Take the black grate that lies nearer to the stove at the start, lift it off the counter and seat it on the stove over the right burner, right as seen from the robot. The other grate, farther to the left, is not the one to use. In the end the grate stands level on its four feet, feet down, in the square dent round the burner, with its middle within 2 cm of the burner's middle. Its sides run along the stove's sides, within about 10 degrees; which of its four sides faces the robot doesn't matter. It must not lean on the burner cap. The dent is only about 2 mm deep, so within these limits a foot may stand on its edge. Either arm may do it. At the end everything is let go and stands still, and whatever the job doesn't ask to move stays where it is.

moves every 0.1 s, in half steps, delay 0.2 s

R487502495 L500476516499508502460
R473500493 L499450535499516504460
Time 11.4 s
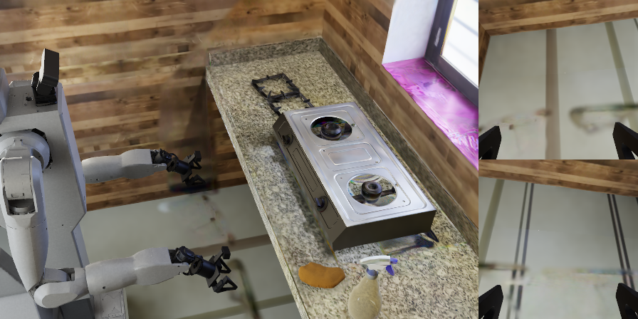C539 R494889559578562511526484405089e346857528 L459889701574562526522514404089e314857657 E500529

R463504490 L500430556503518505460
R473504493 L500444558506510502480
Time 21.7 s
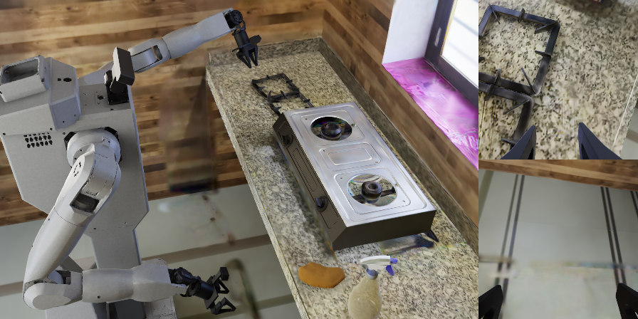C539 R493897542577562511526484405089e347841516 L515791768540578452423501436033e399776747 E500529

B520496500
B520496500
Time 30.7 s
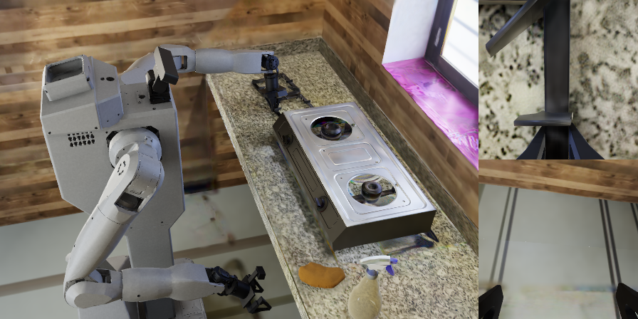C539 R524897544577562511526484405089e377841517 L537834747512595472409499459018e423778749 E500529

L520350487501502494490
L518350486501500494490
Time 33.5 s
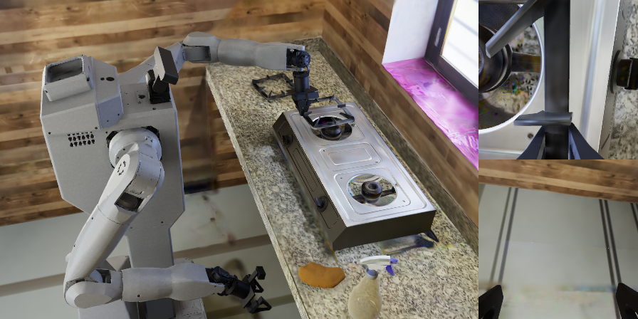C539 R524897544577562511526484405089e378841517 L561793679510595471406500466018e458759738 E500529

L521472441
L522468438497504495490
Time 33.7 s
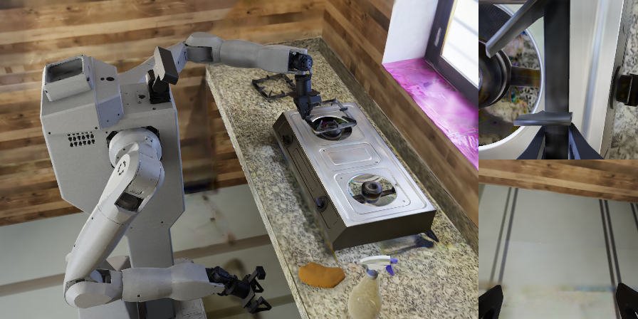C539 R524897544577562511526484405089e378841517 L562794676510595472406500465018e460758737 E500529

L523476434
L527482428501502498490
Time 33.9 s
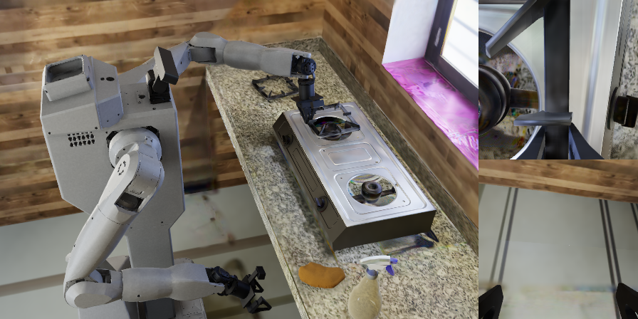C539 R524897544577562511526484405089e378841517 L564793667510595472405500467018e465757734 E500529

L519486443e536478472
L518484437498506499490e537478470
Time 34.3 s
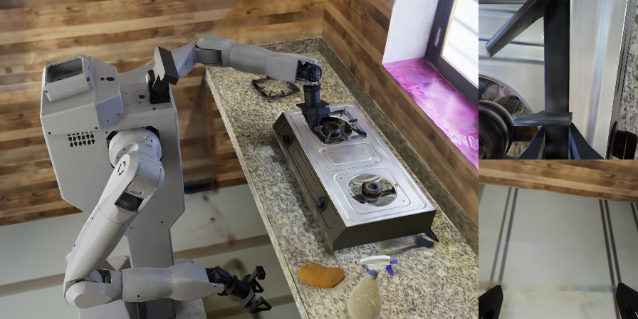C539 R524897544577562511526484405089e378841517 L568794658510596472405500467018e471756729 E500529

L521476443501504496490
L516480438501506498490
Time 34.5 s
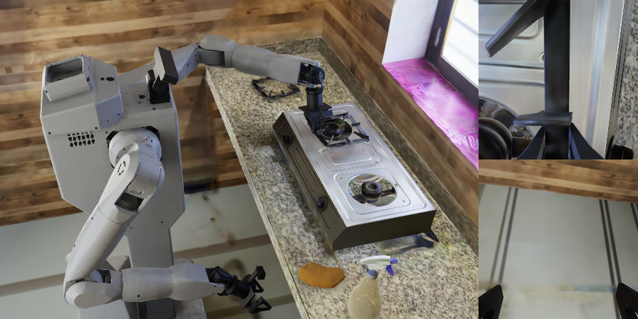C539 R524897544577562511526484405089e378841517 L570793651509595471405499468018e475755725 E500529

L521480433
L529480427499502498490
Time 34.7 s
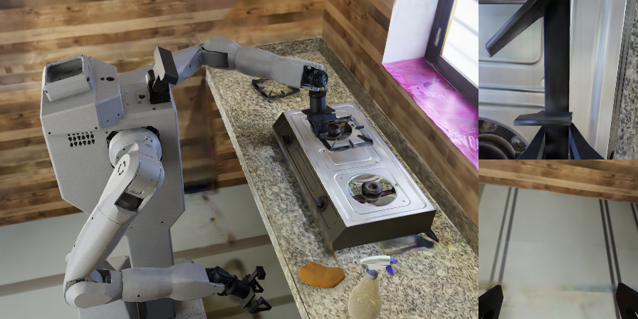C539 R524897544577562511526484405089e378841517 L572793645509595471405500469018e479755721 E500529

L520478439e530476464
L516480438e530474462
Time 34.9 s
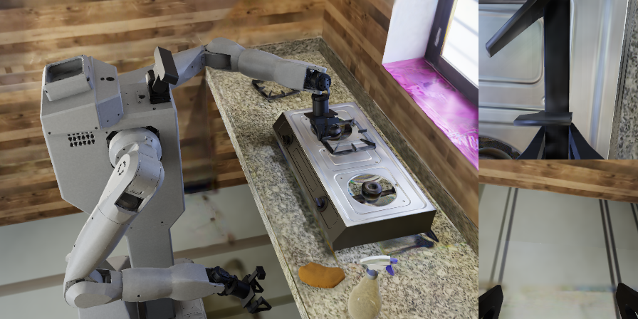C539 R524897544577562511526484405089e378841517 L574793641509596472405499469018e481755719 E500529

L519474433499504498490
L531472429499504496490
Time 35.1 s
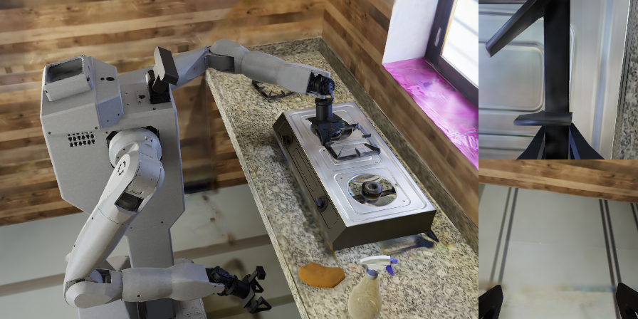C539 R524897544577562511526484405089e378841517 L576794633508595471405499470018e485754713 E500529

L521476443
L517480436
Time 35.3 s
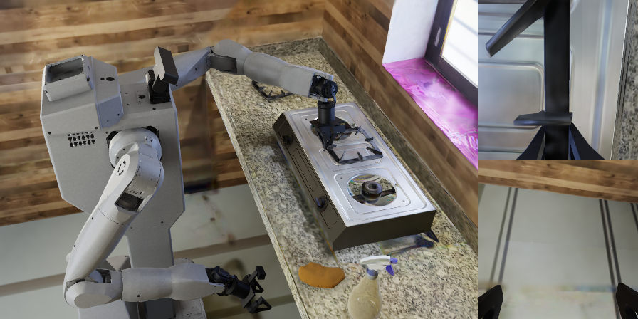C539 R524897544577562511526484405089e378841517 L577793630508595471405499470018e487753711 E500529

L520480431
L527480426501502498490e534472441
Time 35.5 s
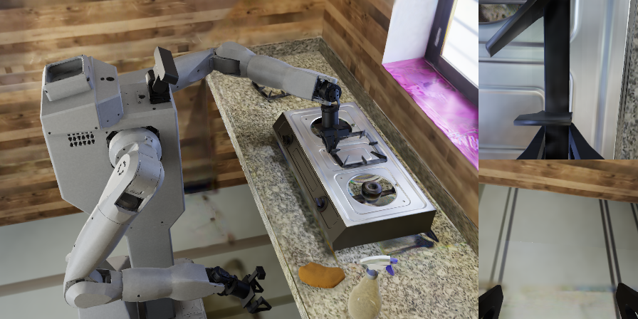C539 R524897544577562511526484405089e378841517 L580793622508595471404499472018e491752705 E500529

L517480440e524468457
L513474435499506498490
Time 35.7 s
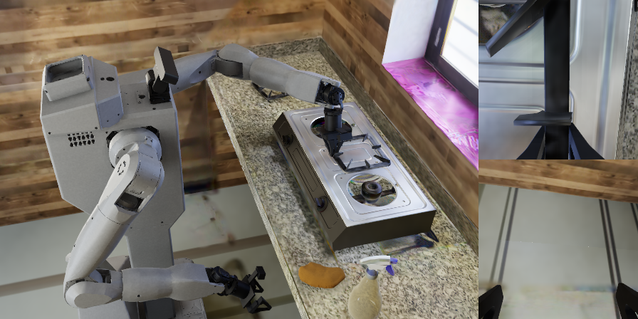C539 R524897544577562511526484405089e378841517 L582793617508595471404499471018e494752700 E500529

L522470429497506495490
L529476429
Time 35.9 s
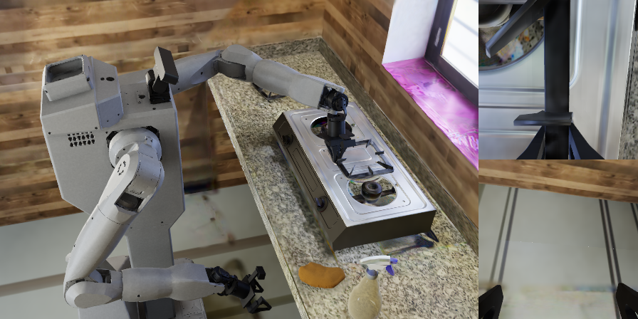C539 R524897544577562511526484405089e378841517 L583794612507596472404499472018e496750696 E500529

L519482443
L510482445
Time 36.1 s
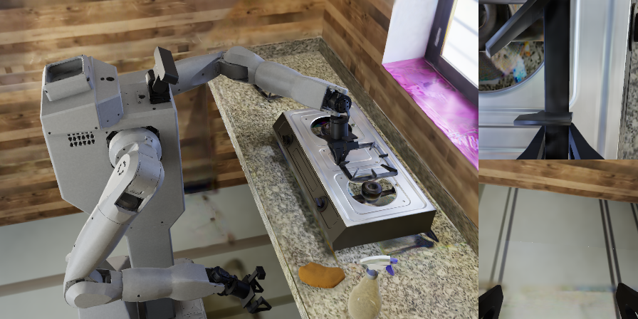C539 R524897544577562511526484405089e378841517 L586792605508595471404499473018e499750690 E500529

L512482454e514476460
L516480463e511476464
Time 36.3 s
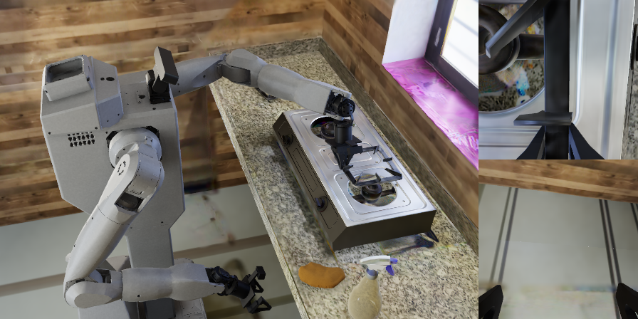C539 R524897544577562511526484405089e378841517 L587793600508595471404500474018e501749685 E500529

L512476468501504498490
L509474471
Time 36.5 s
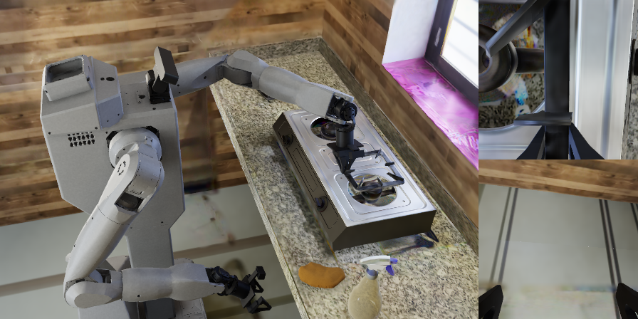C539 R524897544577562511526484405089e378841517 L588793596507595471404499473018e502749682 E500529

L507478475
L506480479
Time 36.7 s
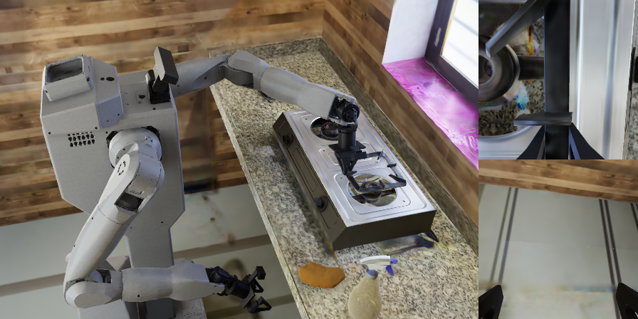C539 R524897544577562511526484405089e378841517 L590793594507595471403499474018e503748679 E500529

L507482481
L507482481
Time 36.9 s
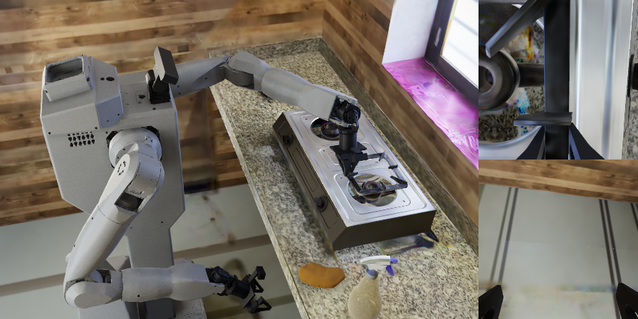C539 R524897544577562511526484405089e378841517 L590792592507595471403500475018e503747677 E500529

L505482481
L504482485
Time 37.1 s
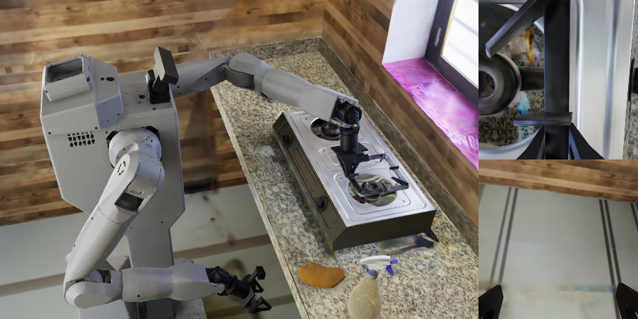C539 R524897544577562511526484405089e378841517 L591792590507595471403500474018e504747675 E500529

L503482490
L501482496
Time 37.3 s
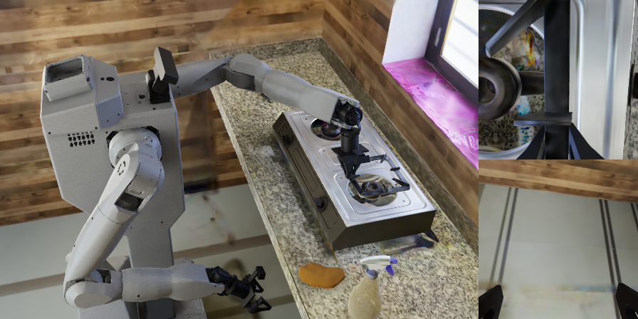C539 R524897544577562511526484405089e378841517 L591792589507595471403500474018e504747674 E500529

L501482498
L502482499
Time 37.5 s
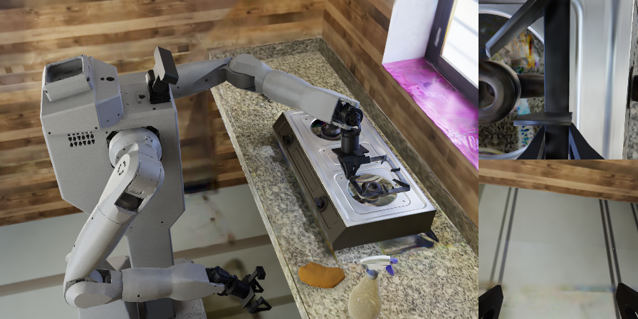C539 R524897544577562511526484405089e378841517 L591792588507595471403500475018e504747674 E500529

L502484499
L501488498
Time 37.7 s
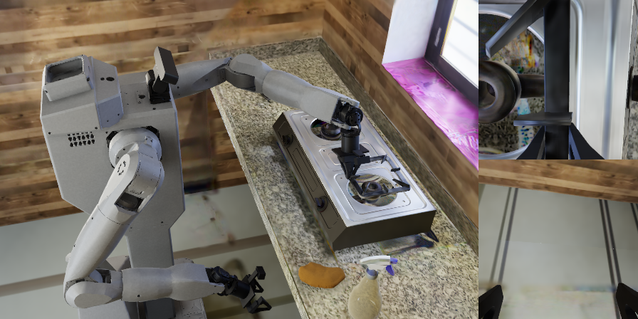C539 R524897544577562511526484405089e378841517 L591792588507595471403500475018e504747674 E500529

L501496498
hold
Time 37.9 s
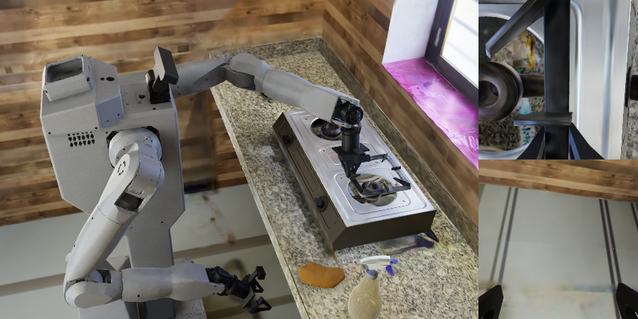C539 R524897544577562511526484405089e378841517 L591790588508595471403500475018e504746673 E500529

hold
hold
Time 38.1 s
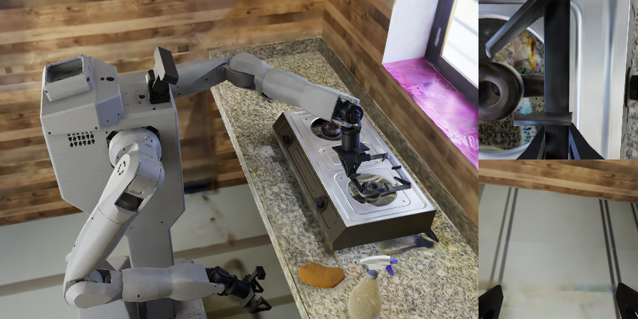C539 R524897544577562511526484405089e378841517 L591790588508595471403500475018e504746673 E500529

L498506499
L496512499
L498516499
L496518499
L496518499498502499490
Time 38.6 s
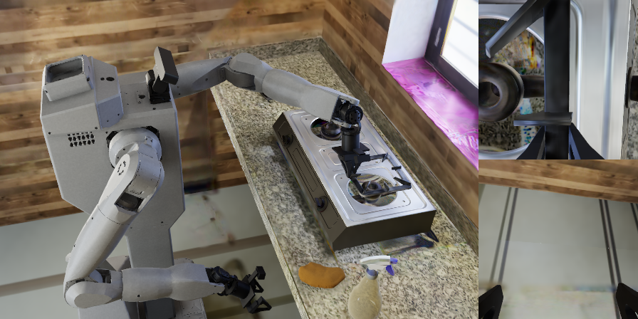C539 R524897544577562511526484405089e378841517 L591791588508595471403501475018e504747673 E500529

L496516499
L496516499
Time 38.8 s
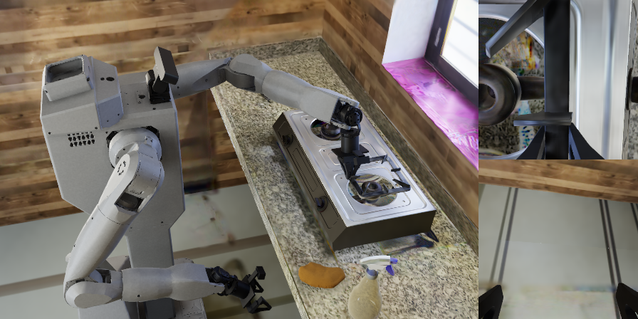C539 R524897544577562511526484405089e378841517 L591792587508595471403501476018e504748674 E500529

L499518504
L499516504
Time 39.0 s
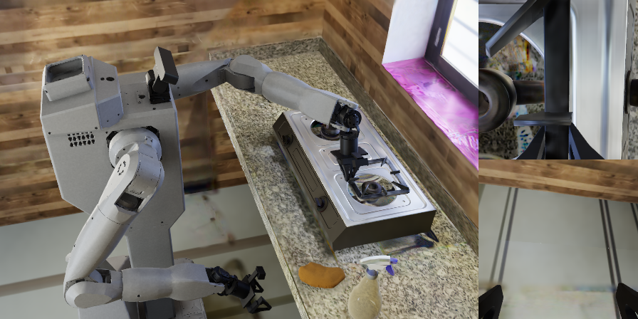C539 R524897544577562511526484405089e378841517 L590793586508595470403501477018e504748674 E500529

L497516503
L498516501e498500506
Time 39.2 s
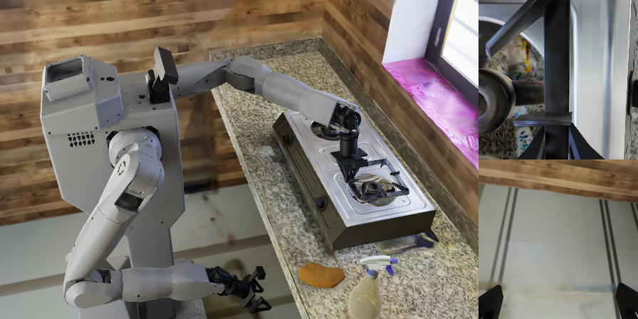C539 R524897544577562511526484405089e378841517 L590795586508595470403501477018e504750674 E500529

L498514501e499498504
L496512501
